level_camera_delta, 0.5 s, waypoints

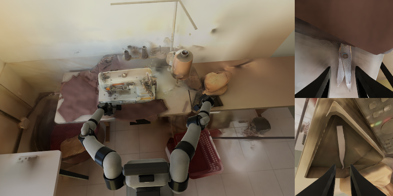R 456 1241 649, 34 88 32, -55 -9 83, 20. L -345 1289 581, 0 100 1, 11 1 -99, 33. Camera 1304, -2 87 49, 100 2 0

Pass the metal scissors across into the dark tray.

R499489502500500500499 L499503500500500500501
